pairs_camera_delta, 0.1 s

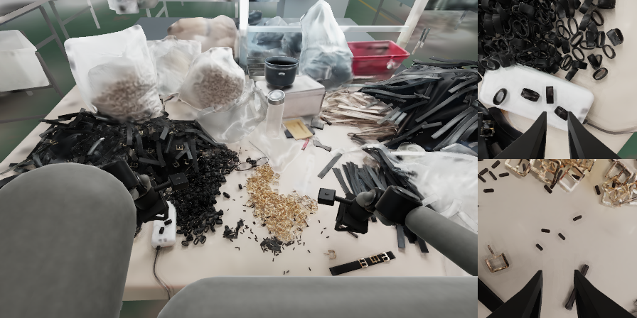R 297 194 699, -21 60 77, 39 -67 63, 27. L -215 158 670, 19 61 77, 51 61 -61, 19. Base. Camera 690, 1 -70 -72

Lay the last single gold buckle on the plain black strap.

R: position x=-22 y=-31 z=+28 rotation rx=+1.2 ry=+7.9 rz=+10.3 grip=-1 | L: position x=-6 y=-15 z=-18 rotation rx=+0.2 ry=+0.0 rz=+0.1 grip=+1 | base forward=+0 left=+0 turn_left=+0.0
